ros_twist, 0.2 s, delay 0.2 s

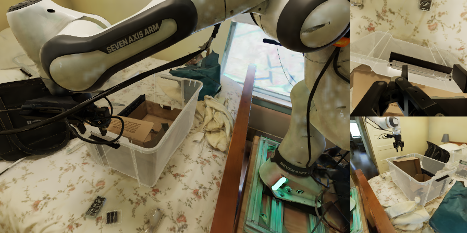R 600 304 319, -3 -14 -99, 94 32 -8, 64. Camera 211 571 716, 32 -72 -62, -89 -45 5

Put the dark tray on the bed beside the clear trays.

twist: {linear: {x: 0.001, y: -0.148, z: 0.003}, angular: {x: 0.05, y: 0.02, z: 0.12}}
gripper: {position: 0.065}
